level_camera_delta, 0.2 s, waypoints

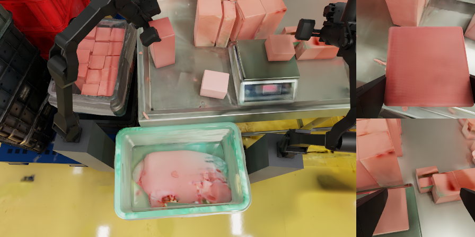R 484 646 568, 7 64 76, 100 0 -9, 86. L -78 726 622, 51 84 19, 34 1 -94, 80. Camera 916, 1 94 35, 100 -1 0

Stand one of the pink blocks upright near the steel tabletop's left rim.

R500500500500500500500 L500501500500500500506
